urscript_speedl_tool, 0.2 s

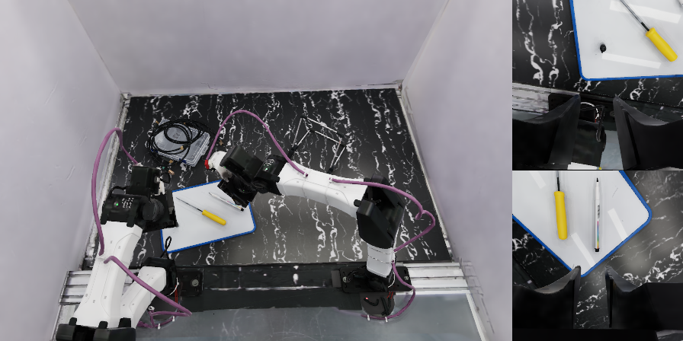R -65 847 403, -47 84 26, 47 0 88, 30. L -272 821 308, -7 92 37, 98 0 20, 44. Camera 968, -2 87 50, 100 2 0

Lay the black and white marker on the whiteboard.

speedl(in_tool([0.000, 0.003, -0.003, 0.01, -0.01, 0.00]), a=5) # right
rq_move(168) # right
speedl(in_tool([0.000, 0.000, 0.000, 0.00, 0.00, 0.00]), a=5) # left
rq_move(129) # left
